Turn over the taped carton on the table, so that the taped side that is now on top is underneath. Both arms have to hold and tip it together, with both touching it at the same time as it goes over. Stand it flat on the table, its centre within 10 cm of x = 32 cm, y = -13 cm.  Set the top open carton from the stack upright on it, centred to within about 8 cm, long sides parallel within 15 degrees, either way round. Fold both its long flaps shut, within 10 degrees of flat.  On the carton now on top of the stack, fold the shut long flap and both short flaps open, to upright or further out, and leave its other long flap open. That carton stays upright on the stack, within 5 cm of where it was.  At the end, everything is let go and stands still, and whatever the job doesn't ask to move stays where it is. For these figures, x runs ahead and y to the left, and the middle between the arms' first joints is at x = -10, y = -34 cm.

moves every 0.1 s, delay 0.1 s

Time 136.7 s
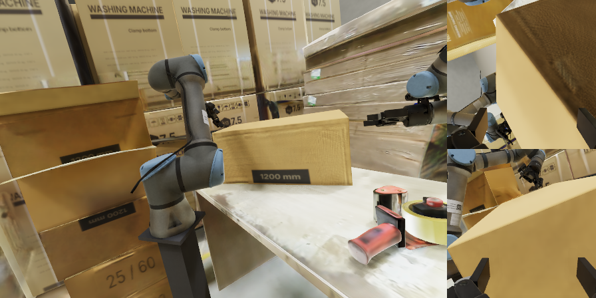C511 R628533432411500546543534584087 L498512514548544424504585552088

R487477463511501494500 L496462495486473526500
R487477463510502495500 L496462495486473527500
R487477462510502495500 L495462495485472527500
R488477463510501495500 L495462496486472526500
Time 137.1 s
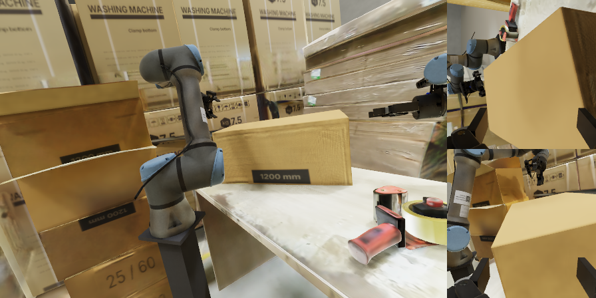C511 R623525419412501548547519586087 L496498513557550434459586530088

R488477463511501495500 L495462496486473526500
R488478463511501495500 L495462496486473526500
R486479464509501495500 L495462496486473527500
R484480466506500496500 L495462495486472526500
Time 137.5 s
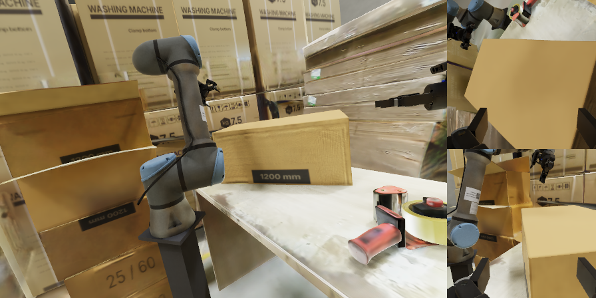C511 R618517405413500549549504587087 L495484511559559445428569496088

R481481470503500498500 L495462496486473526500
R479482472 L495462496486473526500
R480485477 L495462496486473527500
R483487479 L495463495486473527500
